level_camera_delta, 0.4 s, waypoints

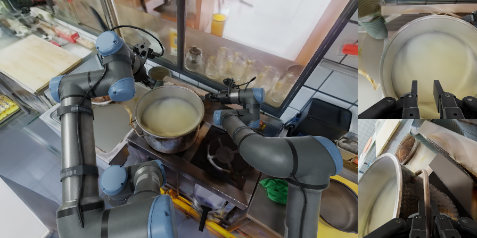R 134 810 735, -81 46 36, 58 72 37, 9. L -128 592 616, 24 89 38, 85 0 -52, 22. Camera 1006, 0 81 59, 100 0 0

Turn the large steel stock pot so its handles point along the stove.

R547499385492555510491 L500500500500500500499
